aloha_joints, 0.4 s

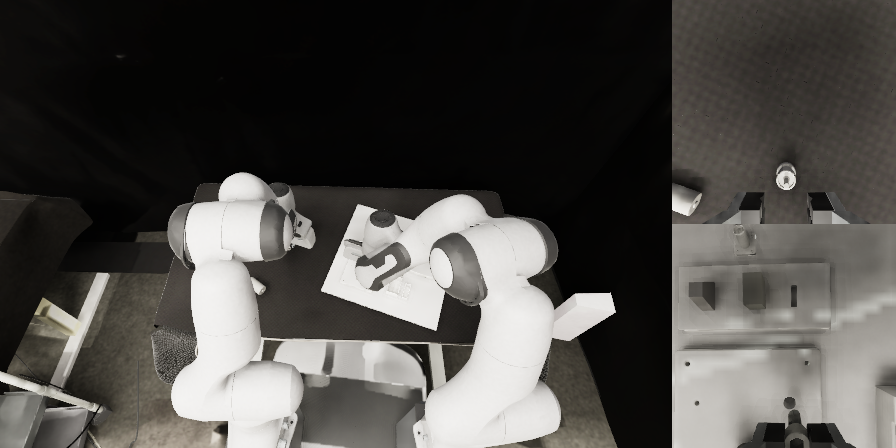R joints 9 25 14 -136 -16 160 98, 451 -34 53, 0 1 -100, -28 -96 -1, 12. L joints 5 28 -3 -129 3 157 60, 531 260 46, 0 0 -100, -27 -96 0, 23. Camera -145 49 1152, 57 4 -82, 7 -100 1
[0.082, 0.491, -0.057, -2.259, 0.059, 2.746, 1.039, 0.30, 0.159, 0.435, 0.239, -2.372, -0.279, 2.787, 1.714, 0.15]

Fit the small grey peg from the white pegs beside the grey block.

[0.081, 0.498, -0.058, -2.249, 0.055, 2.743, 1.040, 0.30, 0.159, 0.439, 0.238, -2.370, -0.279, 2.787, 1.714, 0.00]
